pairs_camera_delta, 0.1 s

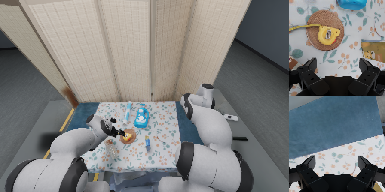R 382 172 958, 3 71 71, -35 67 -66, 85. L -198 327 1009, 45 56 69, 89 -21 -41, 85. Camera 1110, -3 -71 -71

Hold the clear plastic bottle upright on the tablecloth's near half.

R: position x=+0 y=+0 z=+0 | L: position x=-44 y=+3 z=+17 rotation rx=-11.3 ry=-11.3 rz=-3.2 grip=+1
